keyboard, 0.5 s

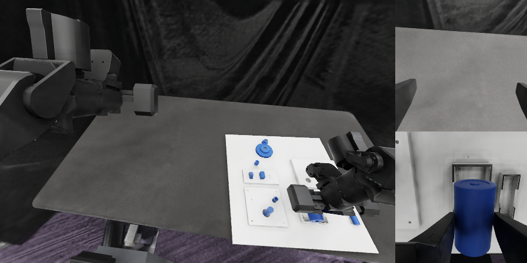R 319 488 132, 0 100 0, 100 0 -6, 28. L -168 263 328, 10 62 78, 99 -2 -11, 86. Camera 553, 0 77 64, 100 0 0

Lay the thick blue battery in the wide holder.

R> d1 f8 w8 x28
